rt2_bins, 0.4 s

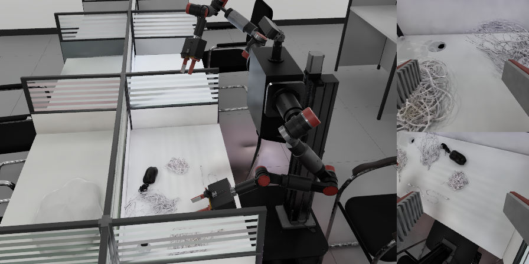R 369 -210 422, 35 45 -82, 40 -87 -30, 70. L 389 404 119, 92 1 -39, -1 -100 -3, 70. Camera 500 1558 1275, -9 -82 -56, -99 11 0

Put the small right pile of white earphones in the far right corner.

0 129 134 121 128 134 128 0 128 128 128 128 128 128 0
